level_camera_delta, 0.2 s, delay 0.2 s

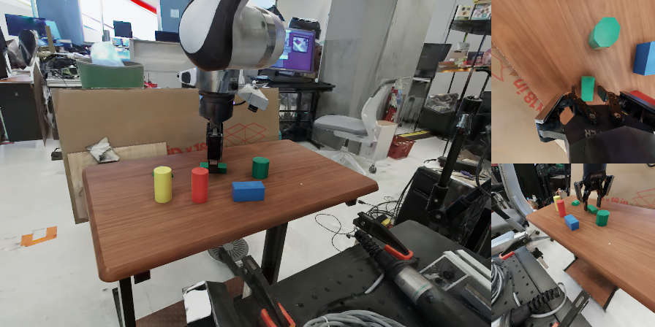R -53 257 566, 0 100 1, 9 1 -100, 54. Camera 274, 3 40 91, 100 -9 0

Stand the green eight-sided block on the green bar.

R555441494499502500518
